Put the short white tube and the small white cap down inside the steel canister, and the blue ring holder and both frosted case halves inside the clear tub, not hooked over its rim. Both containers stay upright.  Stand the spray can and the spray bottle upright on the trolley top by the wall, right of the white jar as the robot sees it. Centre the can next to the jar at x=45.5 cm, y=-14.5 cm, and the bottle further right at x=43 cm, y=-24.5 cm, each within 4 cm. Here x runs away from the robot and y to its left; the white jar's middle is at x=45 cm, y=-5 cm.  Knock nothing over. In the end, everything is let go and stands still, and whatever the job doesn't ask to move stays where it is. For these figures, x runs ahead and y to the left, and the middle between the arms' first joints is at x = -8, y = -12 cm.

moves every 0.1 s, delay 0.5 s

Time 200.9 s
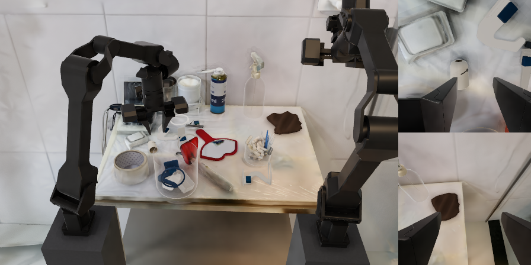C536 R585616477508572569599500489061 L467672480501600498596500528036

hold
L498506499
L496512498
L496515498
L496515499
L496515499
L496515498499499500500
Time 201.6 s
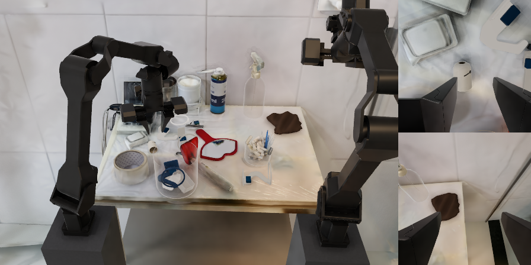C536 R585616477508572569599500489061 L467672480499600499596501528036

L496515498
L497513499
L498509499
L499503500500500501495
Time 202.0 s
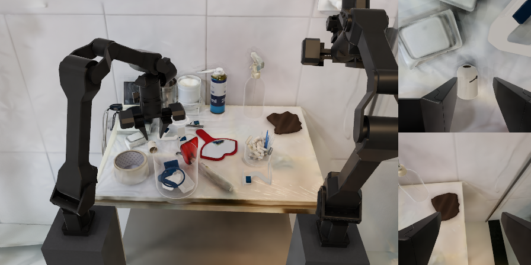C536 R585616477508572569599500489061 L465678479499600499596501529036

L500501500500500500495
L501500501501500500492
L500500500500500500492
L500499500500500500492
